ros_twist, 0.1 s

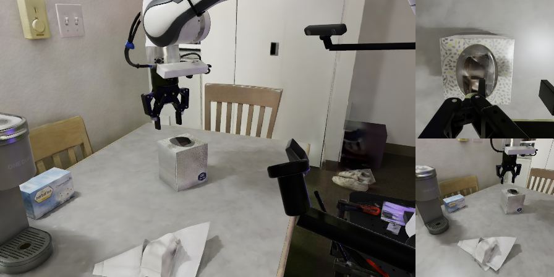R 685 -74 194, -6 4 -100, 53 85 0, 66. Camera 281 694 492, 32 -87 -37, -94 -35 0

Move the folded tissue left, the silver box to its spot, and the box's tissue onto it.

twist: {linear: {x: 0.009, y: -0.007, z: 0.004}, angular: {x: 0.00, y: 0.00, z: 0.00}}
gripper: {position: 0.066}
